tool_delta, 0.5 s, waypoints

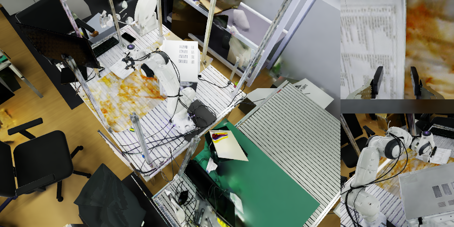R -371 1707 1374, -13 99 10, 78 17 -60, 47. Camera 1745, 0 89 46, 100 0 0

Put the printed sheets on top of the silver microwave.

R499503518500500500501
